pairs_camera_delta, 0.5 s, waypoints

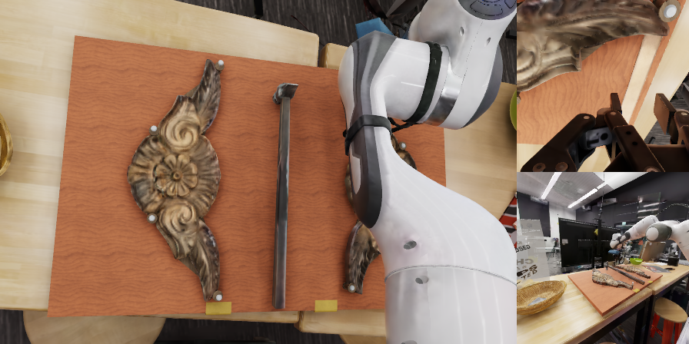R 268 -179 760, 6 5 100, -11 -99 5, 38. Camera 732, 24 -13 -96

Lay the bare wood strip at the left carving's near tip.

position x=+10 y=-8 z=+23 rotation rx=-5.1 ry=+8.0 rz=+6.6 grip=+1
